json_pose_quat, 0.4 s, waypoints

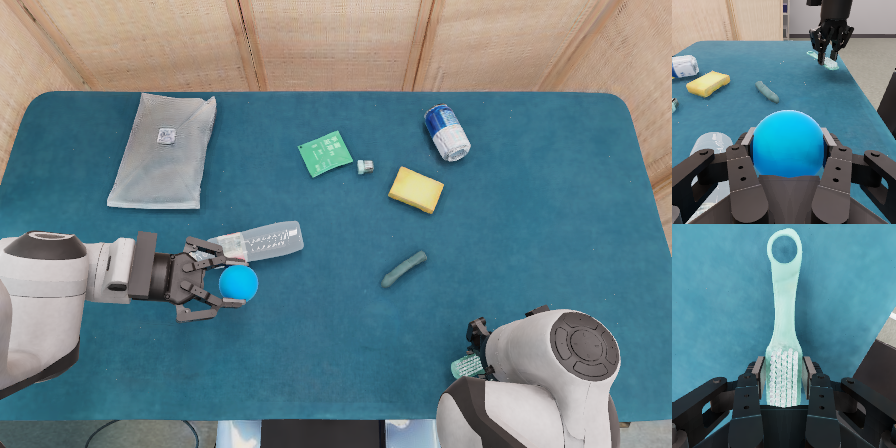R 317 -253 63, 1 1 -100, -89 -46 -1, 32. L 408 168 137, 7 -93 -37, -100 -8 0, 51. Camera 254 -3 847, 35 2 -93, 7 -100 1
{"right": {"position": [0.317, -0.253, 0.063], "rotation": [0.005, -0.853, 0.521, -0.003], "gripper": 0.032}, "left": {"position": [0.408, 0.168, 0.137], "rotation": [0.382, 0.608, -0.563, 0.410], "gripper": 0.051}}

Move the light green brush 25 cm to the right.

{"right": {"position": [0.315, -0.257, 0.027], "rotation": [0.002, -0.863, 0.506, 0.001], "gripper": 0.000}, "left": {"rotation": [0.383, 0.608, -0.564, 0.407], "gripper": 0.011}}
